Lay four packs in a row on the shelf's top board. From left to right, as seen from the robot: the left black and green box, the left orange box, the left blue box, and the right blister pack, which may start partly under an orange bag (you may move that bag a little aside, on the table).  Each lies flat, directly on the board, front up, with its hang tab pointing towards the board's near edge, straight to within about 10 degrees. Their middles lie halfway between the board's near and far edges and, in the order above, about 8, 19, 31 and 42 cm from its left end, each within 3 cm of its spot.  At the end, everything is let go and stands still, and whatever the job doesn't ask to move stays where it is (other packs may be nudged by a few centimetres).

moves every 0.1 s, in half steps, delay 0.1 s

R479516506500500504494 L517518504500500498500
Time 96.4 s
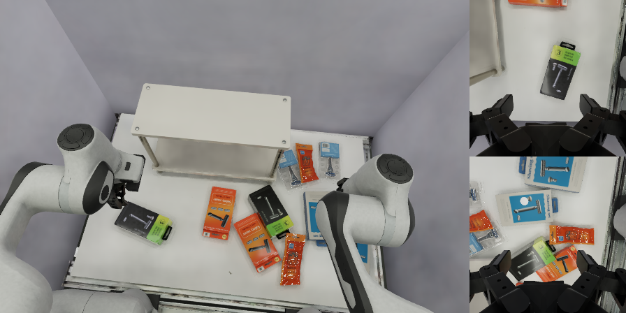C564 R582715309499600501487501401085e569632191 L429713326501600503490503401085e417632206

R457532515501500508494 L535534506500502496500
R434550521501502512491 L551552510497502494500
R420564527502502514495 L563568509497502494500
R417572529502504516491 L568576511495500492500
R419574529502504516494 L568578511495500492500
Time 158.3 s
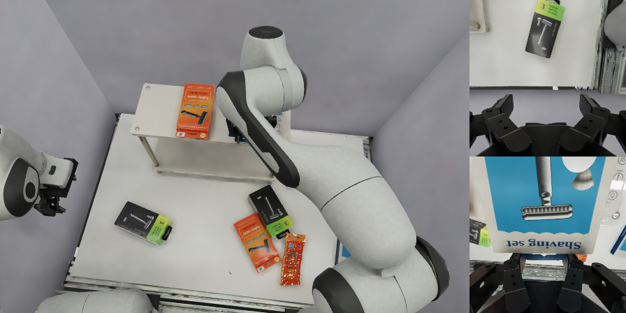C564 R515690355495598480600504494047e563630258 L390704318500600500491500400085e418635201

R451500534501508494490
R471514531501510492490
R487522526503510492490
R496524523503510490490
R502524520505508491490
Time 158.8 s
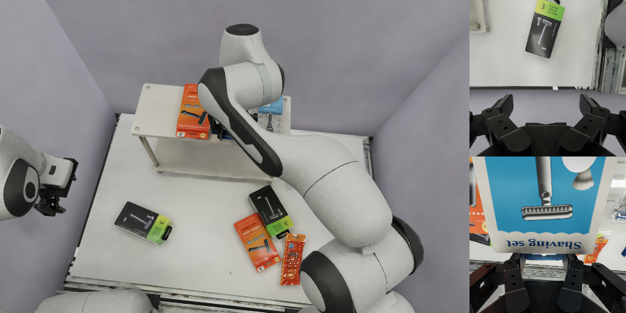C564 R504693358494597477600505494047e560634265 L390704318500600500491500400085e418635201

R504522522507508491490
R506520521509508491490
R508518519509508491490
R510514517509508491490
R512516515509508491490
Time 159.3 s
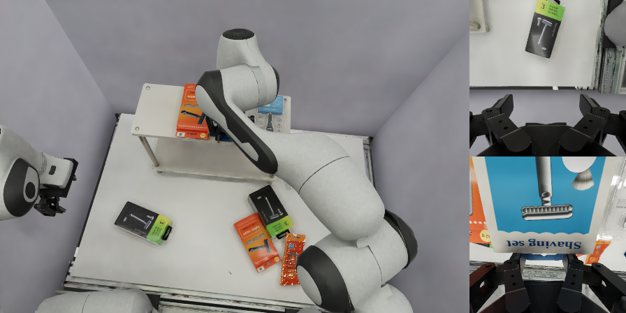C564 R503698359494597476600505494047e559635268 L390704318500600500491500400085e418635201

R513518513509508491490
R513522513509508491490
R515520510509508491490
R515516510509508491490
R515512508509508491490
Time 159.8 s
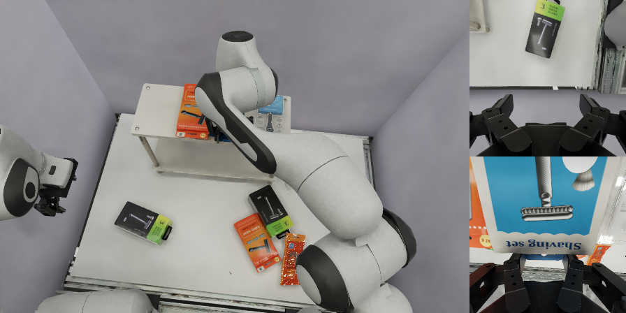C564 R502700360494597477600505493047e559635268 L390704318500600500491500400085e418635201

R517510508509508491490
R517510508507508491490
R517508508507506491490
R515504506507506491490
R512500503506504495490
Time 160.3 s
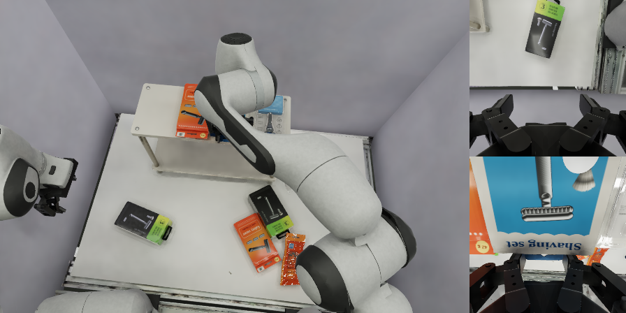C564 R503701361496598478600503492047e559635268 L390704318500600500491500400085e418635201

R508496499
R508494497
R508494497
R504494498
R500496498
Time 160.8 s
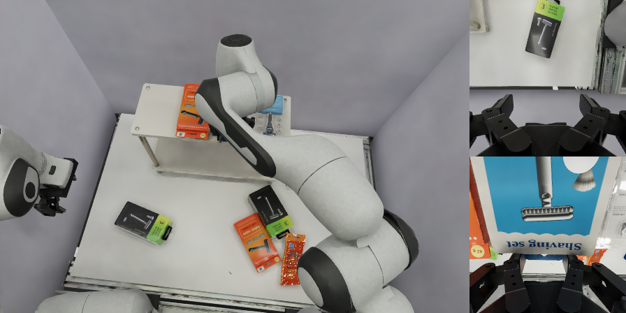C564 R504702361497598480600501490047e559635267 L390704318500600500491500400085e418635201

hold
hold
hold
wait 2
R500500502500500500520
R500500502500500500520
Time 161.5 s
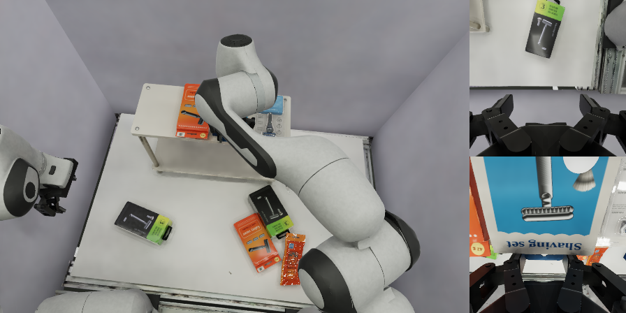C564 R504701361497598481600501490047e559634267 L390704318500600500491500400085e418635201

R500500502500500500520
R500500500498500500513
hold
hold
hold
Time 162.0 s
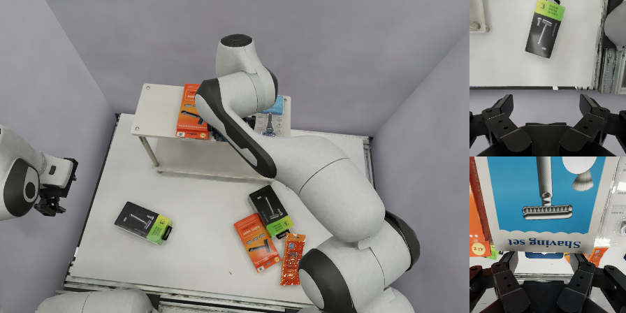C564 R504701361497598481600501490068e559634266 L390704318500600500491500400085e418635201

hold
R497492476500492500500
R493482453502484502500
R482484430504476504500
R474488410506470503500
R467500403509468505500
R463510402511468507500
R461524406509468509500
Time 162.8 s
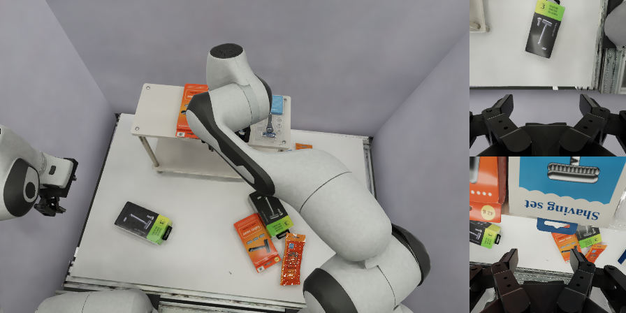C564 R501699352499598483600502503068e560631259 L390704318500600500491500400085e418635201

R460534410509470509500
R459546418509470509500
R456554426509470511500
R455562437507468511500
R454566445507470511500
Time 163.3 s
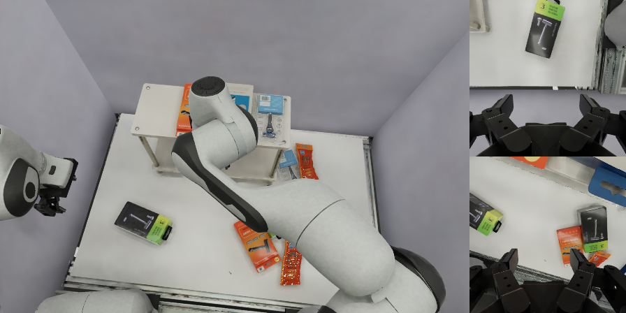C564 R491705337500599489597503524068e560627247 L390704318500600500491500400085e418635201

R454568451507470509500
R453568455507470509500
R451568457507470509500
R451568457507470509500
R451568459509470509500
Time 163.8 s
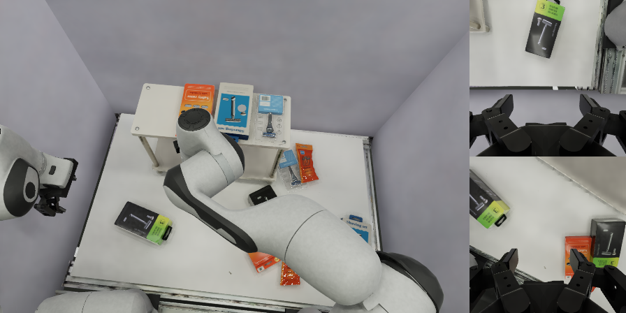C564 R483718329498600493591505542068e559626245 L390704318500600500491500400085e418635201

R449570461509470509500
R450570463509470509500
R448572466507468507500
R448574468507468507505
R447576472509468507505
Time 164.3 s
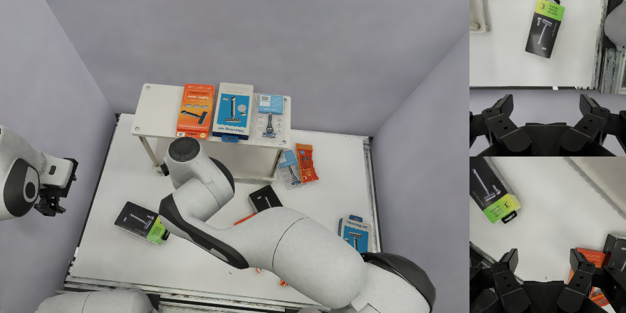C564 R474730322495600497582506557068e557626244 L390704318500600500491500400085e418635201

R447578472509468507500
R447578472509468505500
R446578470509468505500
R444576470509470505500
R442576470509470507500
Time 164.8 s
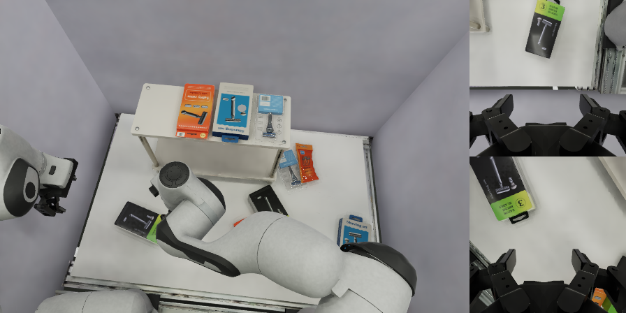C564 R465743315492600501569505572073e554628249 L390704318500600500491500400085e418635201

R443578472509468507500
R447580474507468507500
R449584475507468507500
R455582479507470507500
R462576484505474506500
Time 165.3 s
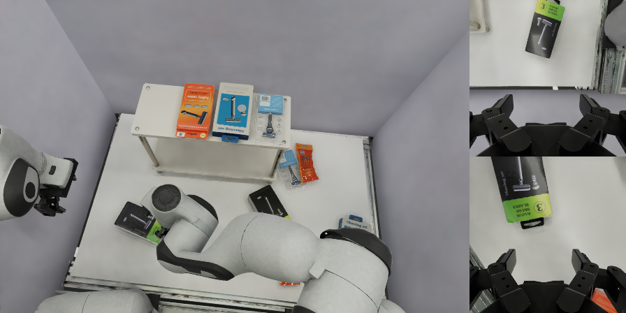C564 R457756309489599505555502584073e549632255 L390704318500600500491500400085e418635201

R469568489505478506500
R477548496503484506500
R480540500502488504500
R484534502504488504500
R484532502504488504500
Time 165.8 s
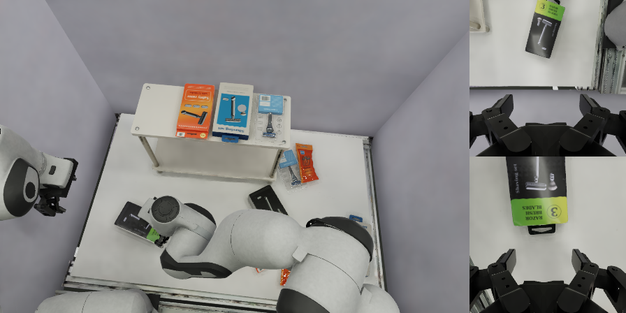C564 R453766306487599505545501589073e545636261 L390704318500600500491500400085e418635201

R484530502502490504500
R484530502502492504500
R486530502502492504500
R484530502502492504500
R486528502502492504500
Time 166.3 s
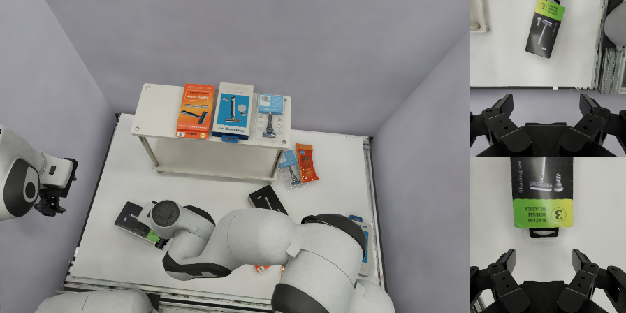C564 R452769306486599506541500591073e543637262 L390704318500600500491500400085e418635201

R488522503502494504500
R489516505
R491512505
R491510505
R491510505
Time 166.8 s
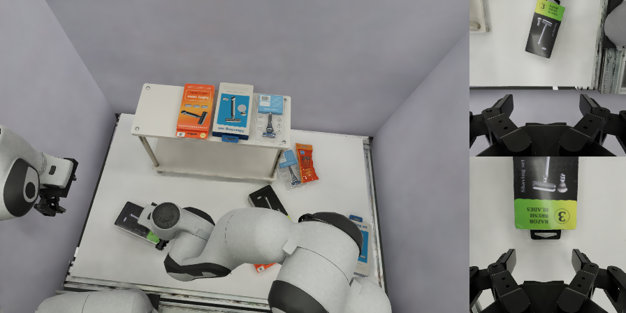C564 R451771305485599507539500592073e542638264 L390704318500600500491500400085e418635201

R492510505
R494508505
R494504505
R496500504
R496498502
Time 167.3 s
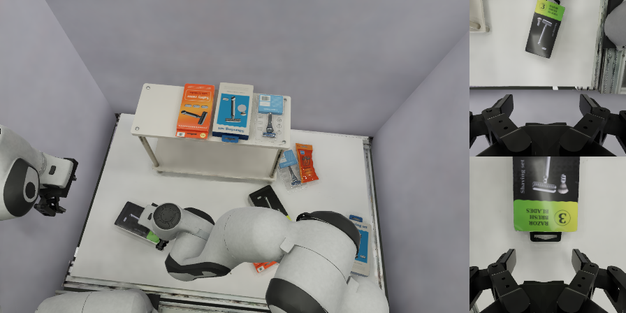C564 R450773306484598507538500592073e541639264 L390704318500600500491500400085e418635201

R496498502
hold
hold
hold
hold
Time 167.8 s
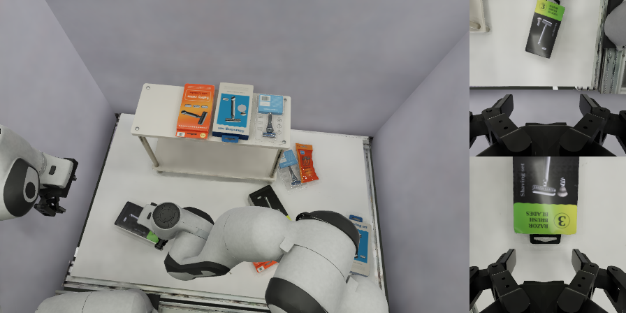C564 R450772306483598507538500592073e541640265 L390704318500600500491500400085e418635201

hold
R498520502
R494540505
R491550505
R489552505
R486544504498506502500
R486536504498506502500
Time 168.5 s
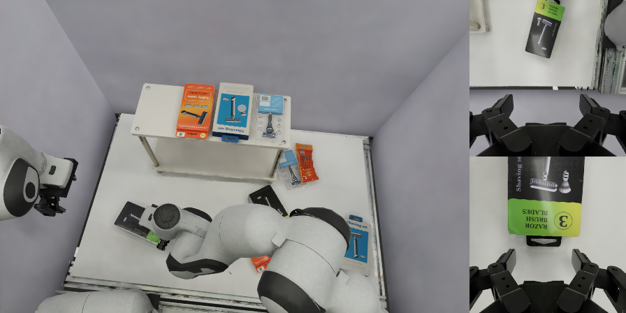C564 R450779307485599507536499593073e538643267 L390704318500600500491500400085e418635201

R486528504500506502500
R486524504500506502500
R488516501500506502500
R488514501500508502500
R488514503500508502500
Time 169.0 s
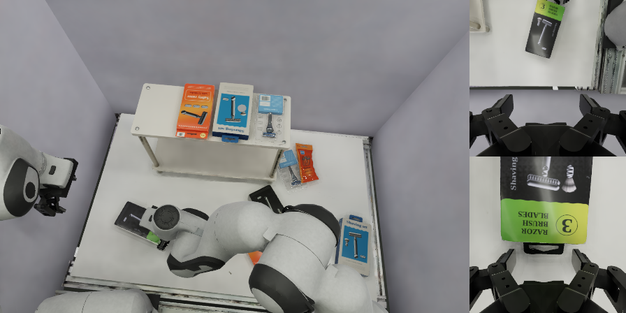C564 R449785307485599506536500593073e535646270 L390704318500600500491500400085e418635201

R490512503500506502500
R488514503500506504500
R488516503500506504500
R488514503500506504500
R490508501500506502500
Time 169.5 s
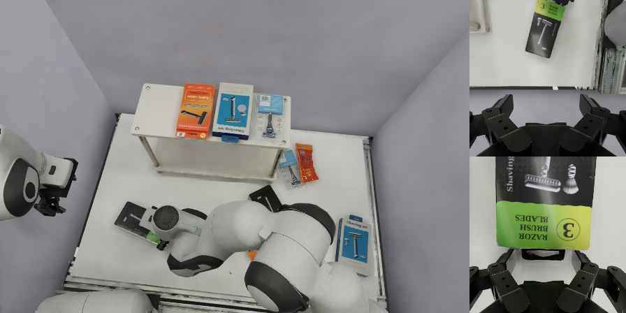C564 R448788308485599506536500593073e533648271 L390704318500600500491500400085e418635201

R492502501500506502500
R492498501500508502500
R494496501500508502500
R496496500500508502500
R496496498
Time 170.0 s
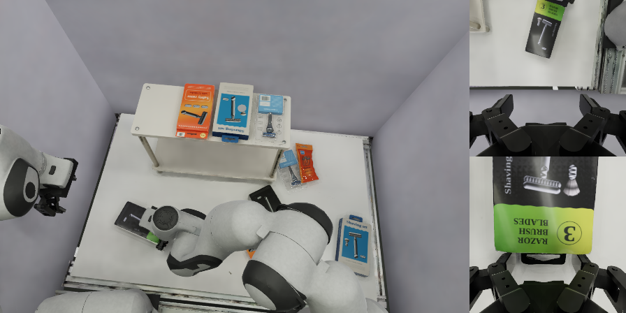C564 R447789308485599506537500593073e533649272 L390704318500600500491500400085e418635201

hold
hold
hold
hold
hold
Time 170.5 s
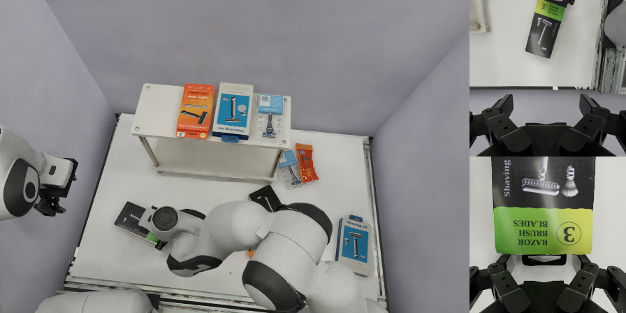C564 R446789308484599507539500592073e532649272 L390704318500600500491500400085e418635201

R498500502500498500460
R496500502500498500460
R496500502500498500460
R498500502500498500460
R498500500500498500460
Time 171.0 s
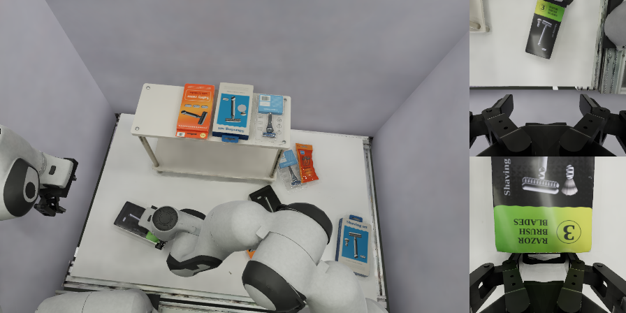C564 R446788308484598507539500592050e532649272 L390704318500600500491500400085e418635201

R498502500500498500460
R500502500500498500460
R500500500500500500460
R500482500
R500464500
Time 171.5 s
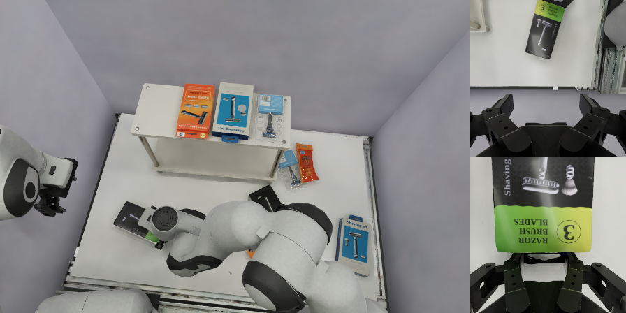C564 R446788308484598507539500592047e532649272 L390704318500600500491500400085e418635201

R500442500
R502424500
R506410499
R512404499
R516424496
R519448492
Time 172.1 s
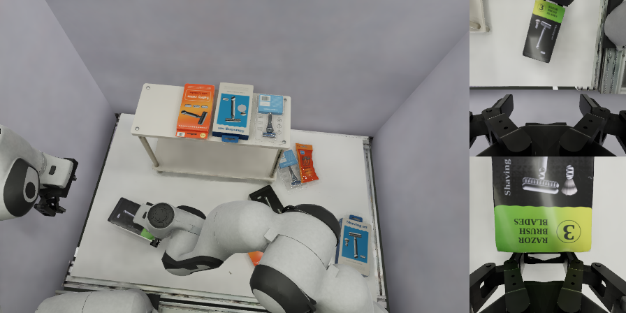C564 R443779309482598508539499592047e536646270 L390704318500600500491500400085e418635201

R521470490496498496490
R523482485496498496490
R523486487496498496490
R521486488496498496490
R517484490
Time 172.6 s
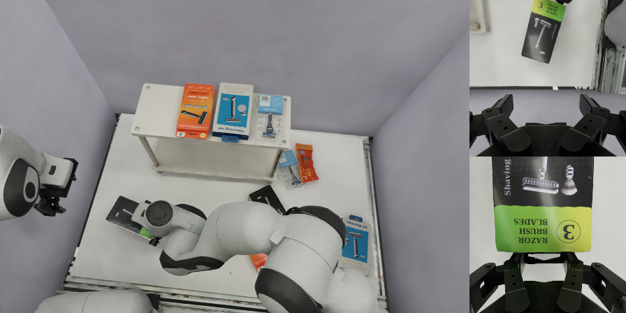C564 R444775309483598508539499592047e538643268 L390704318500600500491500400085e418635201

R513484494
R508488497
R504494498
hold
R498504500
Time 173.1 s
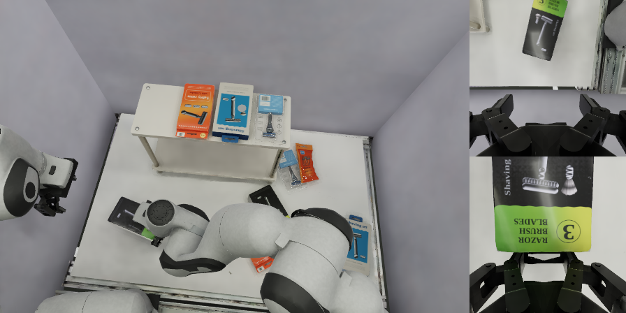C564 R446773308484598507538500592047e539641266 L390704318500600500491500400085e418635201

R496504500
R496504502
R496504502
R496504502
R496504502
R496504502
R496504502
R496504502
R496504502
R496504502
R494502503
R494500503
R494500505
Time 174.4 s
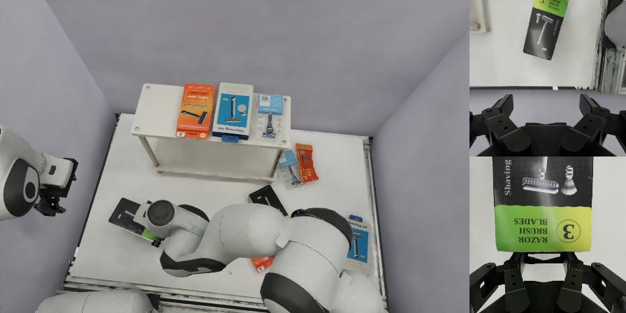C564 R447773308484599507538500592047e539641267 L390704318500600500491500400085e418635201

R494500503
R496500502
hold
hold
hold
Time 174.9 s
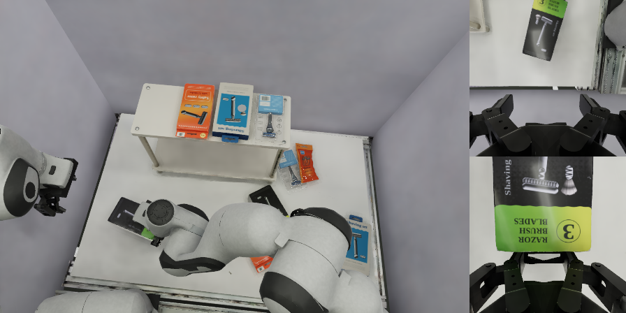C564 R446773308484598507538500592047e539642267 L390704318500600500491500400085e418635201

hold
R498468500500514500490
R498436500500526500490
R498400498502542500490
R501372492502550500490
R503354488504554498490
R508350483504556498490
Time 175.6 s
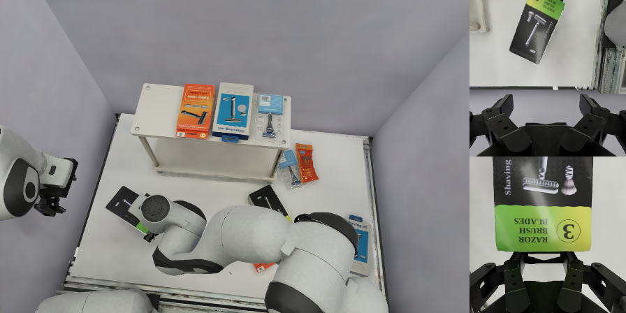C564 R443763310483598509555501584047e541638262 L390704318500600500491500400085e418635201

R510354483504556498490
R512358485502558498490
R513364487502558498490
R513366489500558498490
R511366489500558498490
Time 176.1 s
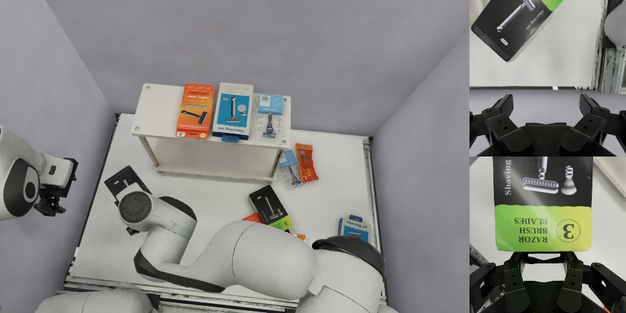C564 R442737309487598516579501561047e547631249 L390704318500600500491500400085e418635201

R511366489502558498490
R509366489502558498490
R507366489502558500490
R507368491502558500490
R507370493502558500490
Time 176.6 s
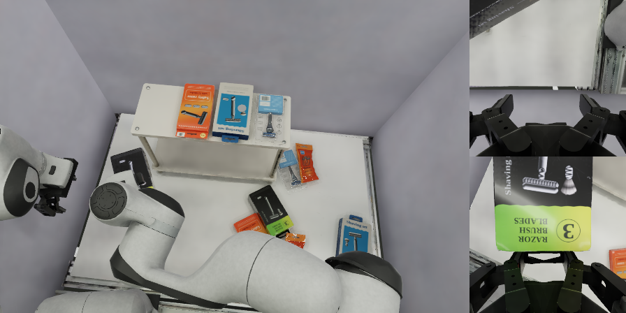C564 R442713309493598519595501531047e550628243 L390704318500600500491500400085e418635201

R508380503502558498490
R508390513502560498490
R508408533502552498490
R506424552504542496490
R506450576504528496490
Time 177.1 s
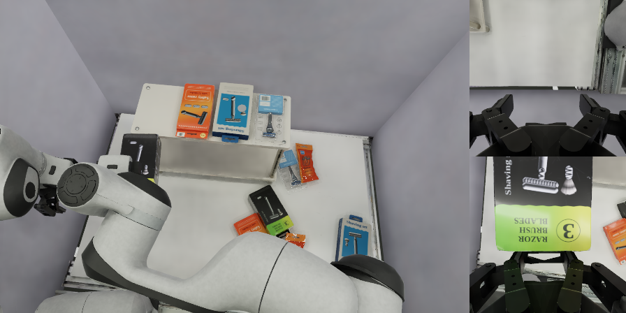C564 R442692310498598520600503499047e550628242 L390704318500600500491500400085e418635201

R506468592503518494490
R507488602503512494490
R510498606503508494490
R512502605503504494490
R513502603503502494490
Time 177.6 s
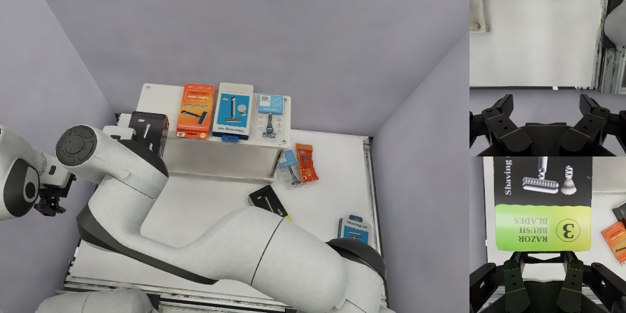C564 R442687325499598520599503489047e546631250 L390704318500600500491500400085e418635201

R513500601503500494490
R513498601503500494490
R513498601505500493490
R513498601505500493490
R513498601503500494490
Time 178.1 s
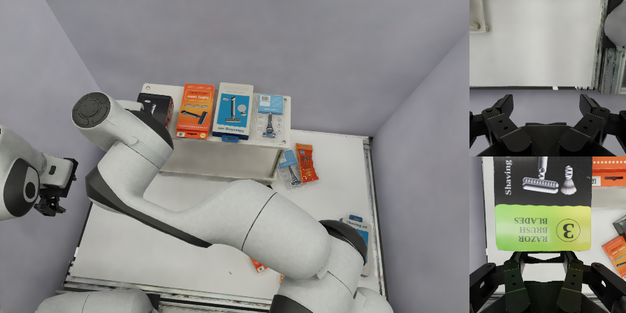C564 R444689343499598520599503489047e542637260 L390704318500600500491500400085e418635201

R513498601503500494490
R512498603503500494490
R511498599503500494490
R508496576503500494490
R507508562503500494490
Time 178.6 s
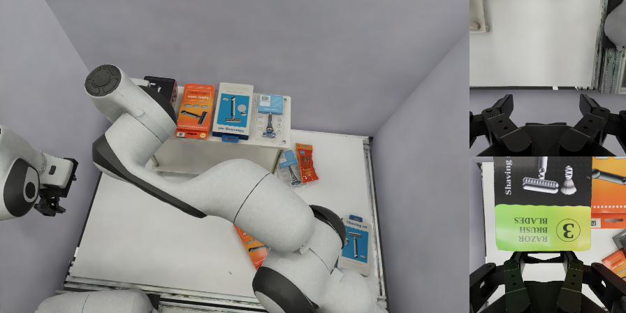C564 R445691359499598520599503489047e536645269 L390704318500600500491500400085e418635201

R508514549503500494490
R509518541503500494490
R511518531505500493490
R513516523505500493490
R512512519505500493490
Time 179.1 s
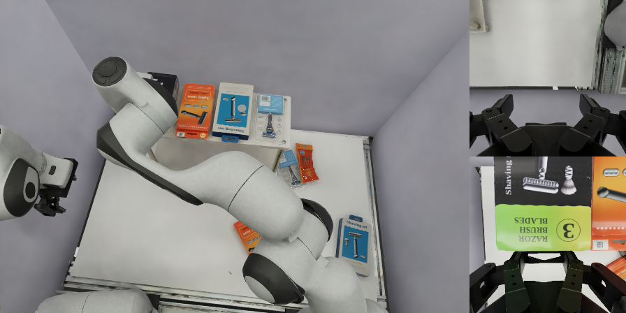C564 R445696366499598519599503489047e533651274 L390704318500600500491500400085e418635201

R510510517508500495490
R510506517508500495490
R510506517508500495490
R511510513508500495490
R510516513508500495490
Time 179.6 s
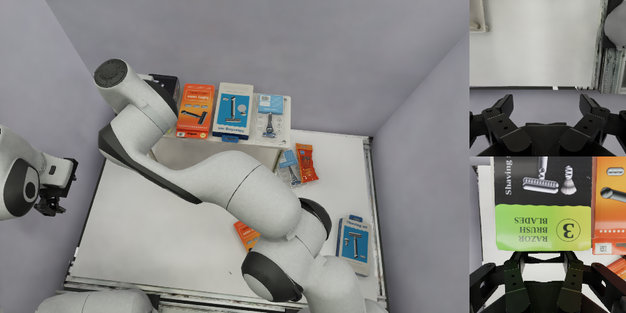C564 R445698367500598519599502489047e533652275 L390704318500600500491500400085e418635201

R511514511508500495490
R511512511506500495490
R513510509506500495490
R513508509506500495490
R513508509506500495490
R513508509506500495490
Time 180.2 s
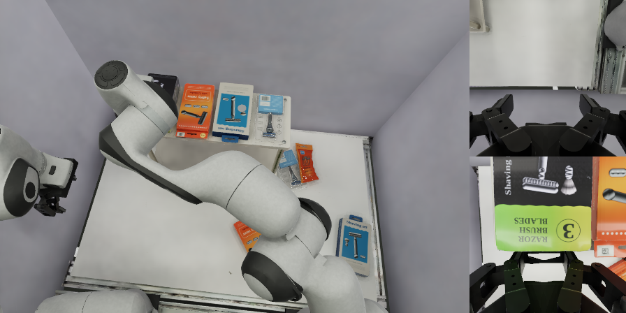C564 R445699368500598519599502489047e533652275 L390704318500600500491500400085e418635201

R511506507
R510500503
R508498499
R508498497
R506498497
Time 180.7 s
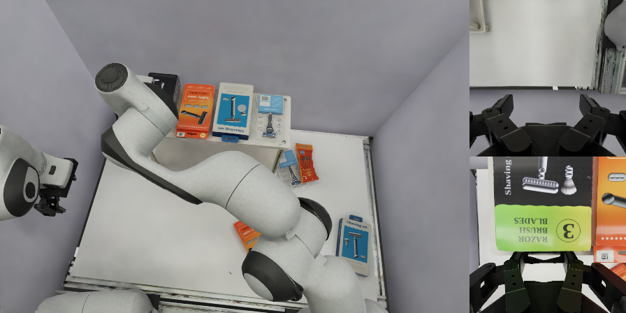C564 R446701369501598521599501490047e533652275 L390704318500600500491500400085e418635201

R506498497
R504498496
R502498496
R500498496
hold
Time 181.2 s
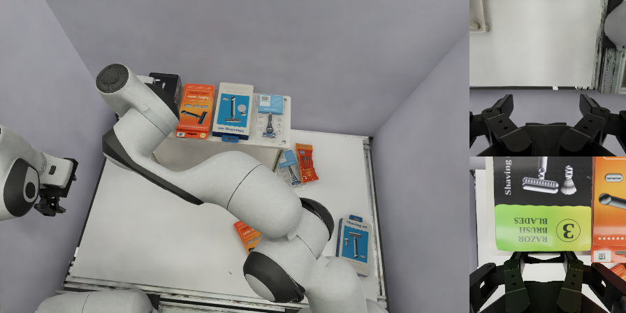C564 R447700369502598522599500490047e534651275 L390704318500600500491500400085e418635201

R498496498500502500528
R498496498500502500528
R498496498500502500528
R498498496498502500520
R498500496498500500511
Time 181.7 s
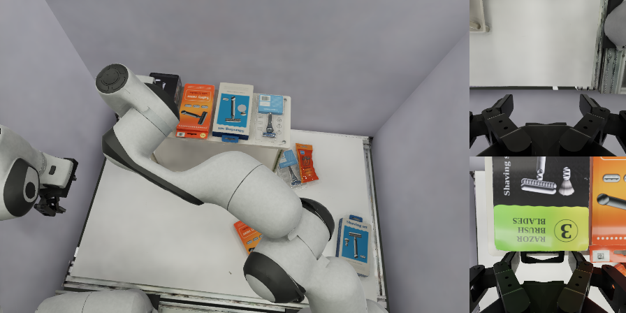C564 R447700369502597522599500489068e534651275 L390704318500600500491500400085e418635201

R498502496
R498504496
R498504498
R498504498
hold
hold
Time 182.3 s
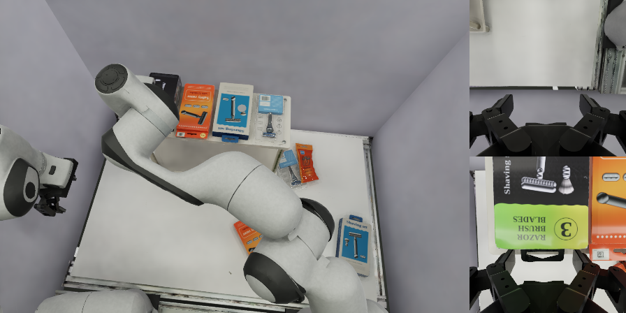C564 R447700369502598522599500489075e534651275 L390704318500600500491500400085e418635201

hold
R496502502
R496502502
R496502502
R496500502
R496500502
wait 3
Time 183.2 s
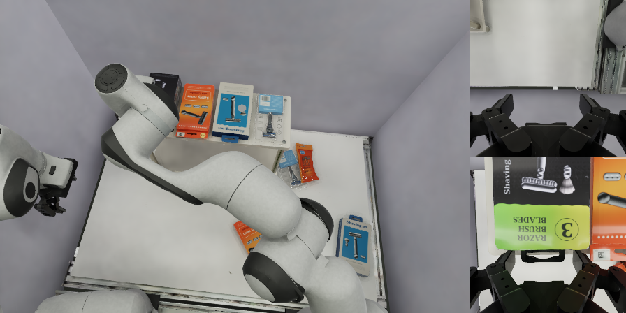C564 R447700369502598522599500489075e533651275 L390704318500600500491500400085e418635201

hold
hold
R502484484
R503470472
R505450453
R511432438
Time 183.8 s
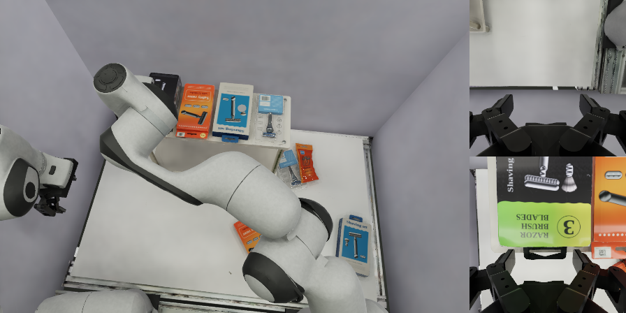C564 R446699368502598521599500489075e533651274 L390704318500600500491500400085e418635201

R516422428
R520420423
R522446441
R522474459
R522496477
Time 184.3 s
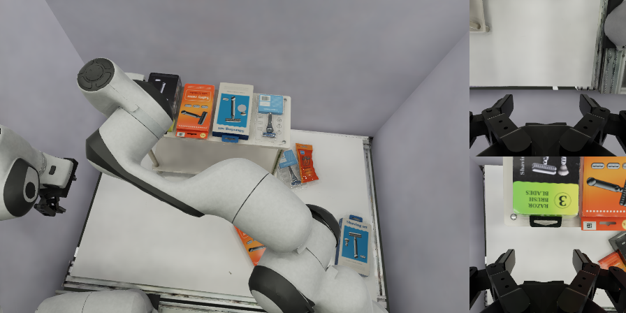C564 R445685358500598521600502491075e535646269 L390704318500600500491500400085e418635201

R521510486
R519510490
R519508490
R517504492
R513506492
